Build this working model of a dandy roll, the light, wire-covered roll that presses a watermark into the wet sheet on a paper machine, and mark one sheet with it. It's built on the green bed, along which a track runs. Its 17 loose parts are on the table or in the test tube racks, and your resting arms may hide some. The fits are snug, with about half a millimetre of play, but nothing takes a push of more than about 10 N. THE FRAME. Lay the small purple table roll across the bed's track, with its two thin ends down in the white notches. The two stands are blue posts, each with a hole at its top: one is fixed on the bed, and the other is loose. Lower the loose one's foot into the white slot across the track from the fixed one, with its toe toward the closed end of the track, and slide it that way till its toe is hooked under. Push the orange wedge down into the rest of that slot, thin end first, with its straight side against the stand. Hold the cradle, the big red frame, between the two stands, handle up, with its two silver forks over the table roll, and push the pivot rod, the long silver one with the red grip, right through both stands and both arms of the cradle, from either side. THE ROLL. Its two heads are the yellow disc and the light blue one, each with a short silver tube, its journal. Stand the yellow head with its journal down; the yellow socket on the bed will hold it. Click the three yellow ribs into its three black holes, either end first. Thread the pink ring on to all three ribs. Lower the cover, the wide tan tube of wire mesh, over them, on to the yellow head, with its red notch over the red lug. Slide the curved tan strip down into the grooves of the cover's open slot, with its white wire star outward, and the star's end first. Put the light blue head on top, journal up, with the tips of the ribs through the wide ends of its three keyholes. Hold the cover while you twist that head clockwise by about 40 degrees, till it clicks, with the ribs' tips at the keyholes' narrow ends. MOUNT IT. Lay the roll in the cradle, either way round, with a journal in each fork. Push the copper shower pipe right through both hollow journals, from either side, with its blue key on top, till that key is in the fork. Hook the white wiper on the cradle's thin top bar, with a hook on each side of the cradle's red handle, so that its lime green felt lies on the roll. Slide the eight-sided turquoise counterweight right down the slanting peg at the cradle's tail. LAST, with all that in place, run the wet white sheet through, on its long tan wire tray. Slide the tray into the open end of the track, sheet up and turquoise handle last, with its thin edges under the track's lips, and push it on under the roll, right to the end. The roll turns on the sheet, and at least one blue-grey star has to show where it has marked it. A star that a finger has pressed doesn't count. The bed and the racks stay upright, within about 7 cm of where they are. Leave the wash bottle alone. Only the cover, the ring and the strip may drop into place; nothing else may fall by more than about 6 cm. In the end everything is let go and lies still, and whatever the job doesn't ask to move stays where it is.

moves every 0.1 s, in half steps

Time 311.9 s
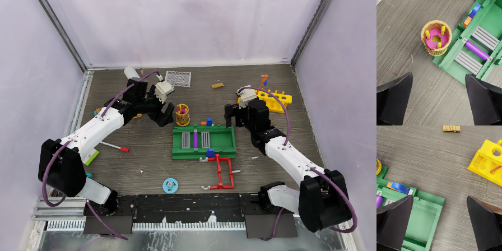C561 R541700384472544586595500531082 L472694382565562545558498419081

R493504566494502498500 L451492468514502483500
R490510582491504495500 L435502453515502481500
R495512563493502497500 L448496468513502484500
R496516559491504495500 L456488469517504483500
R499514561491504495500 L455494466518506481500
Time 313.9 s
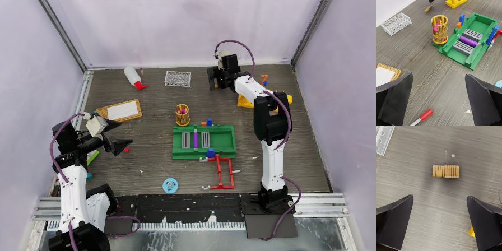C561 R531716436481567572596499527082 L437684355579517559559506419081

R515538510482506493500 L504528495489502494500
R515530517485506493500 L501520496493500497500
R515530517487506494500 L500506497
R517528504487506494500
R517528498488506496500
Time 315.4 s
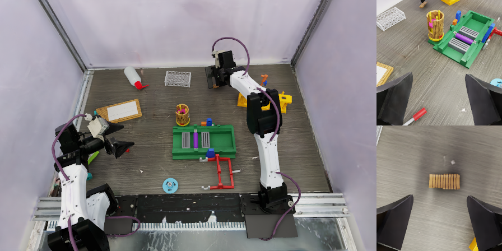C561 R530723442483572567597499526082 L437687354580517557558501419081

R515510494494504498500
R511508496
R505506497
R501506496
R497504497
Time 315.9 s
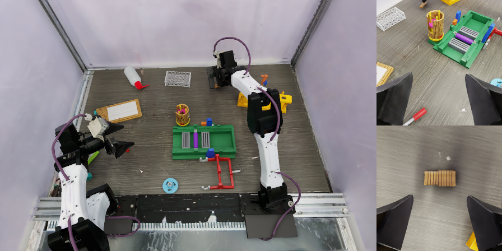C561 R532723442485574565597498524082 L437687354580517557558501419081

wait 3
R497514507
R496526515
R495536522
R492534529503502500500
R491514526506502502500
R492500529509502502500
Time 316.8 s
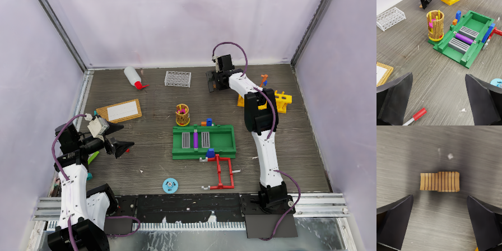C561 R532733443486577562597498523082 L437687354580517557558501419081

R493494531510502503500
R492494532510500503500
R493496528509500502500
R495500522507500501500
R492498522507500501500
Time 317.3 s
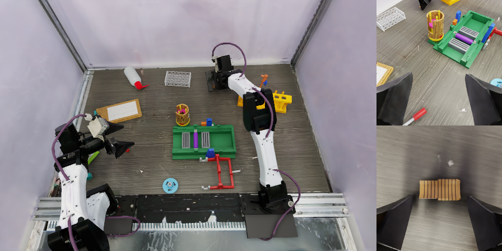C561 R531735445486576563597498523082 L437687354580517557558501419081

R494498523507500501500
R495502525507500501500
R496504520
R499504514
R498504509
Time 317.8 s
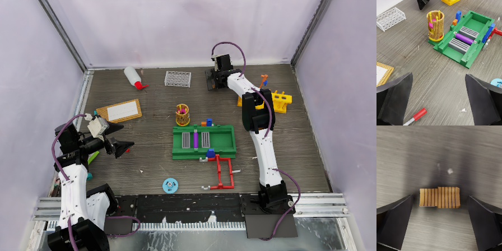C561 R531735448486574565597499522082 L437687354580517557558501419081

R499506507
R498504506
R499504507
R499506504
R500504503
R500506500
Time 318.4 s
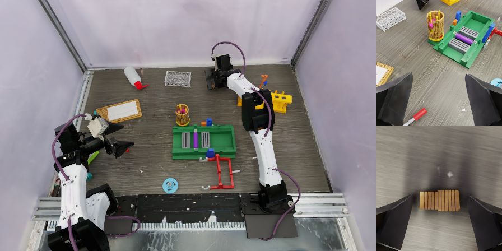C561 R531735449486573566598499522082 L437687354580517557558501419081

R501506498
R500506497
R503506497
R501506496
R503504497
R500504497
R503504497
R501504496
R501504496
R501504496
R503504497
R503504497
R500504497
R500504497
R500504497
R503504497
R503504497
R503504497497500500462
R500504497497500500462
R500504497497500500471
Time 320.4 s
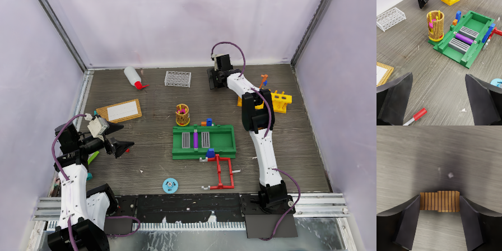C561 R530735450485573567597498523058 L437687354580517557558501419081

R500504497497500500487
R503504497497500500487
R501504496497500500487
R500504497
R498504496
R500504497
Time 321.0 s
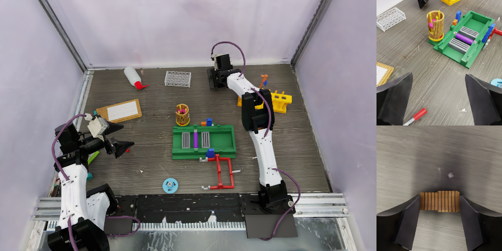C561 R530735450486573566597498523058 L437687354580517557558501419081

R500504497
R500504497
R500504497
R498504496
R500502497
R500504497
R500502497
R498502496
R498502496
R500502497
R500504497
R500478497503500500490 L507492508485498496466
R500454497506500502490 L513482516471494492466
R493428487510502510490 L518476519462492487475
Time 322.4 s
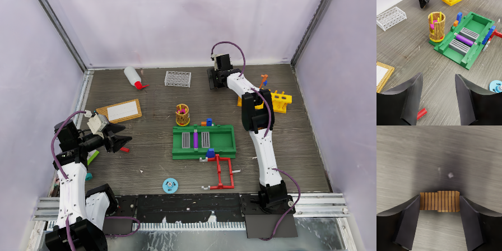C561 R530735449486574566597498523058 L438685356580519557559497419048

R485404475512502520490 L522480518456490485500
R478382467515504525490 L517490514456488485500
R466360469522506536490 L517490514454486486500
R467360496528506533490 L511496509463490488500
R456338503537506540490 L512498507460490488500
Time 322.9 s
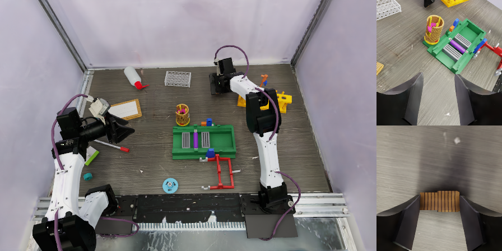C561 R530733438482578560598507520058 L441680360578525557562479425048

R459344526542504534490 L509504502469492490500
R465360528540504530490 L510508498475496493500
R462358531541502528490 L511506496477496494500
R453346516544504538490 L514498501469494490500
R457352512542504534490 L514496501472496493500
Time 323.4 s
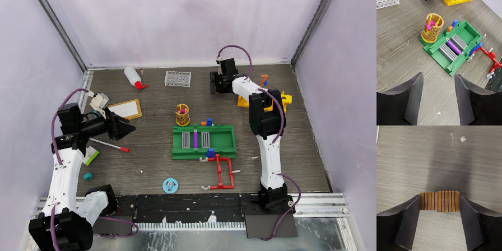C561 R528728434477574563597517516058 L442679361577529556564468430048

R460350521541502528490 L510500500478496492500
R462354541544500522490 L505510494484498495500
R455350523543502532490 L511504499475496493500
R459360518540502530490 L511504499477498494500
R458354510542502531490 L513500500475498493500
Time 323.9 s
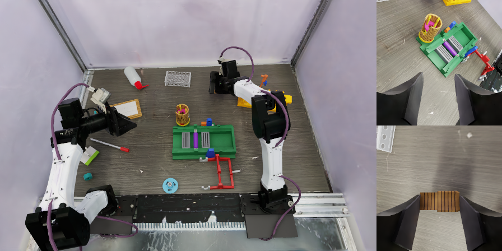C561 R526724432473570566596524514058 L443677362577532555564460434048

R461354525543500527490 L508506496481498495500
R466364529541500523490 L508508493485498496500
R457352514542502531490 L514500499475496493500
R461360513540502530490 L514500499477498494500
R451342494544502541490 L519492505468496492500
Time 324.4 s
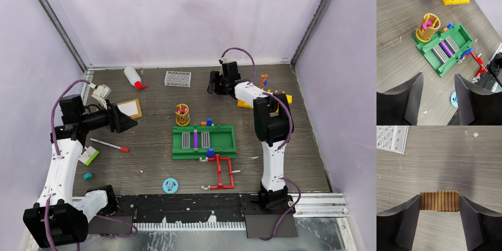C561 R523720429469565569594531513058 L444676363577534554564454439048

R454340509545502537490 L513500500474496494500
R462350515543500530490 L510504498478496495500
R467362528541500523490 L506508492485498496500
R470370522538500523490 L508506493484498495500
R459356500541502536490 L514498501474496491500
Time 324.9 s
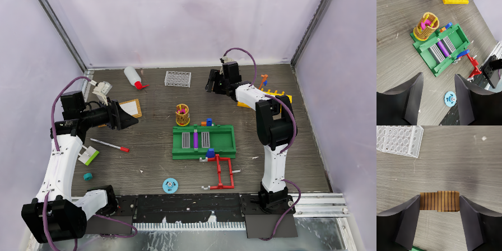C561 R521715428466560573592537512058 L445675364576537553564447444048

R460356498540500533490 L514498501475498493500
R463358504540500530490 L513500500479498494500
R467356522542498524490 L508508493485500496500
R462350505545502534490 L513500497477498494500
R463354495542502534490 L514498499474498494500
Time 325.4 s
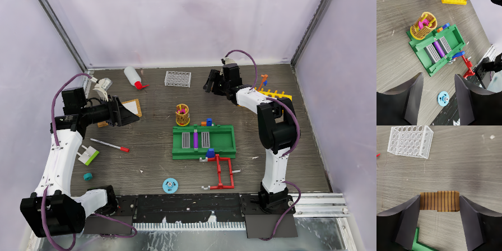C561 R518711424463555575589545512058 L446673366577539551563441450048

R464358497539500531490 L513498500478498495500
R469356513540500527490 L509506495483498496500
R463344504543502535490 L514502496474496494500
R467356499540502533490 L514500496477498494500
R457340480546502542490 L520492504468496492500
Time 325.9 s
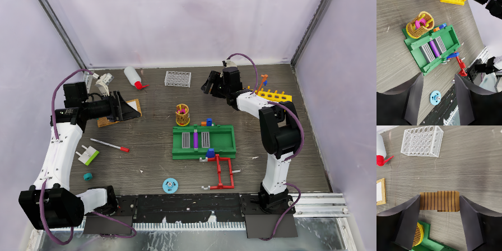C561 R515707421460549577585552511058 L448671367577541549563435457048

R462342493545502537490 L514500499472496493500
R469352500543502532490 L511502496478496495500
R475358508541502528490 L509506492481498495500
R469350490542504537490 L514498499472496493500
R472358487539504534490 L516498500475498493500
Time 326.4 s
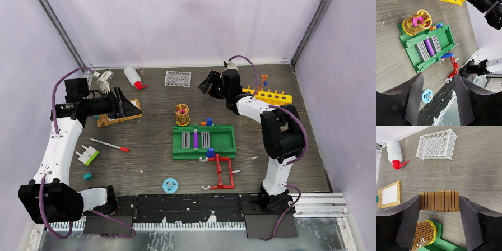C561 R511702418456541580579560512058 L449670368577544547562429465048

R461338471544504544490 L521492506466496491500
R469340488545504539490 L517500498472496493500
R481354495542506534490 L512500494478498495500
R486362501540506530490 L509504492481498498500
R479352485541508538490 L515498497472496493500
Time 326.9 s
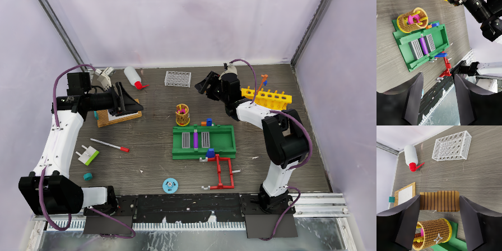C561 R508697415454532583572568514058 L450668370577546544560424474048

R478358482539506534490 L516496500474496494500
R468338466543506545490 L520494504465496492500
R475340480544506541490 L517500498471496494500
R487354487541506536490 L512502494478498495500
R492362494539506531490 L510506490481498495500
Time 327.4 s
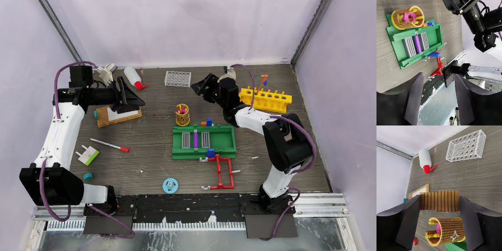C561 R503691411453524585565574515058 L452666372578548541558420485048

R485352477540508540490 L515498497472496493500
R486358476539506537490 L514498499474498494500
R474340459543508548490 L522490505465496492500
R483342471543506542490 L517498498469498493500
R494354479539508537490 L515502491477498494500
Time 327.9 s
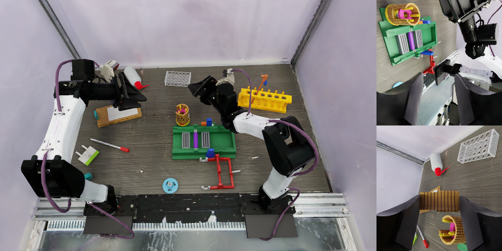C561 R499687406453515587557580517058 L454664374578550537555417496048

R499362486538506533490 L512506489481498495500
R493352471540508543490 L516498493472496493500
R491358467537506540490 L516498493474498494500
R479342450541506551490 L523492500464496491500
R489346463540506546490 L518498497471498492500
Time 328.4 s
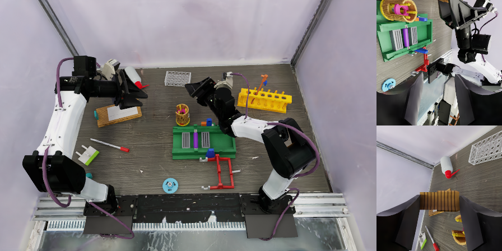C561 R496682403454507589550584519058 L456662375579551535553415506048

R501354473537508540490 L515502494477500494500
R509364479534506535490 L512504489481500495500
R502354463537508546490 L518494494471498492500
R499358460537506543490 L519494495474500491500
R487344443540506553490 L526488503465498489500
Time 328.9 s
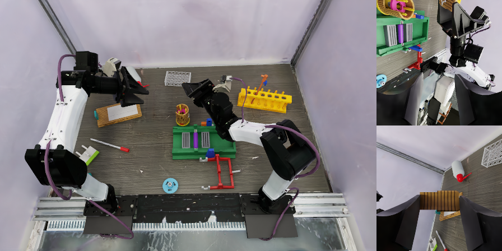C561 R493677400456498590542588522058 L457660377579553532550415515048

R498350455536506547490 L522496495469500490500
R511358465536508542490 L519496490475500493500
R518368471532506536490 L515500484481502492500
R510358456535508546490 L522492489470500489500
R493344435539508560490 L528482497460498486500
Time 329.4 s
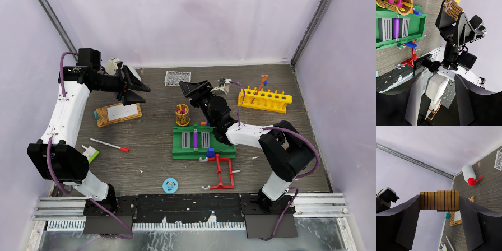C561 R490672397460489591535590526058 L458659378579554529548416526048

R495350437537506556490 L527484499464498487500
R508362449534506551490 L522492492469500488500
R529388474527506540490 L526490487463498485500
R534404481522506533490 L533478494453496482500
R531412481520504529490 L542472503445494479500
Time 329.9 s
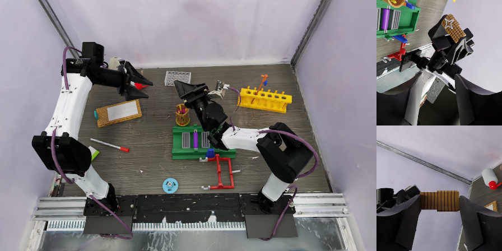C561 R486663392464478590523592532058 L461656381581554524542419541048

R526418480520502526490 L545472505438494478500
R524420480520502524490 L544476502434492477500
R519426482519500521490 L544472500434492477500
R514442486516500515490 L547472499432492476500
R508466491510500510490 L547470499432492476500
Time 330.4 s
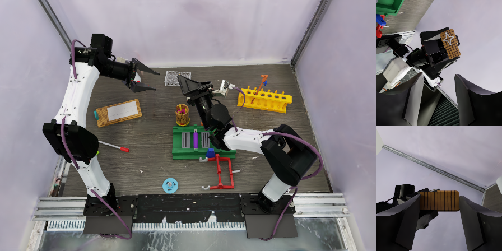C561 R489654390468467589514591539058 L468651386585551514531431565048

R501490496 L548474501436492477500
R497504500 L545478498441494481500
R496508502 L539482496448496481500
R496510502 L533484494459498484500
R496510502 L529490493464498487500
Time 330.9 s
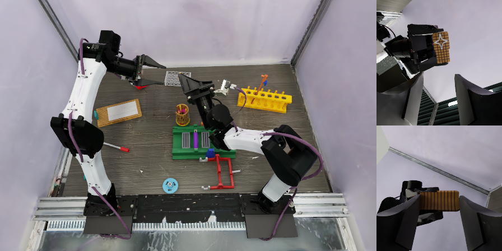C561 R490652390469465588513591541058 L474648388588547507522446582048

R496510502 L528494491470500489500
R496510502 L529496493475502490500
R496510502 L531498497479502491500
R496510502 L530500498482502491500
R496510502 L524498496486502491500
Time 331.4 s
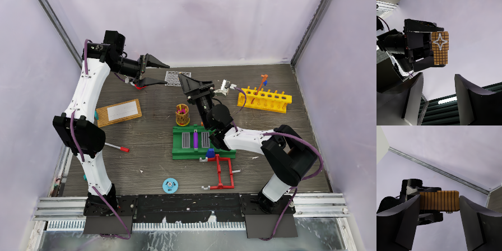C561 R490652390469465588513591540058 L477648388589546505519454587048

R496510502 L517498495489504491500
R496508502 L513500493489504491500
R497508500 L512502492491504492500
R497506500 L512502492489504494500
R497504500 L509504492491504495500
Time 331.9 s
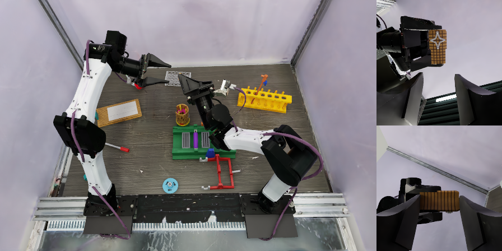C561 R490653390468466589513591540058 L479648388590544504518455588048

R497504500 L506500492494504495500
L504504495494502498500
L500506497
L500506500
hold
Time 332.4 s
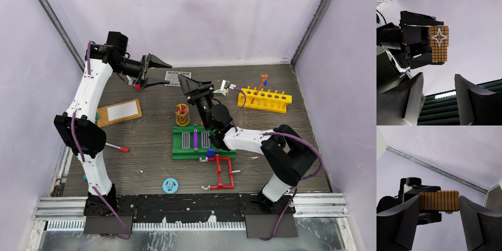C561 R490653390468466589514591539058 L479647388591542502518457588048

hold
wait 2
L510512500496498502500
L520522504492496504500
L520520504493496502500
L522508505
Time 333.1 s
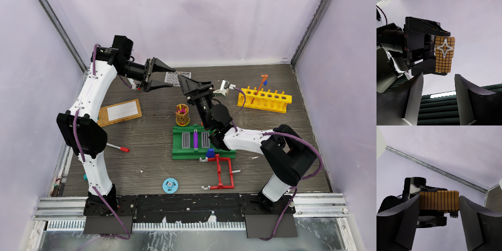C561 R490653390468466589514591539058 L482652387590543498519464591048

L521500506509496502500
L519498508512496502500
L515492504512496502500
L512490504513496503500
L509490505513494503500
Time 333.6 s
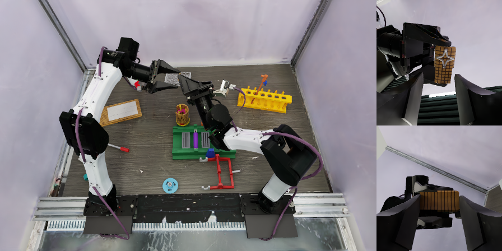C561 R490653390468466589514591539058 L486654388591542497519465592048

L512490504513494503500
L513494503513494503500
L512486502513494503500
L506480502516494503500
L499474502516494503500
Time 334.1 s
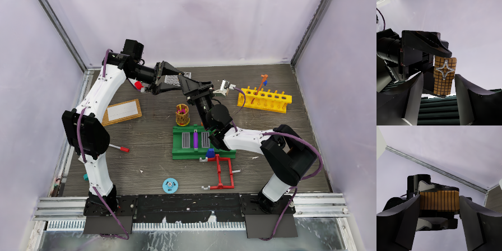C561 R489653390468466589514591539058 L489657388590543497519467592048

L494474501516494503500
L494474501516496503500
L493474499516496503500
L493474499516496503500
L494474498514496501500
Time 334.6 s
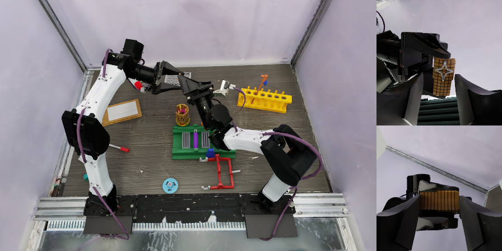C561 R490653390468466589514591539058 L489657388590544498519466592048

L494472498513496500500
L496478499511498499500
L499492502
L501504506
L501508506
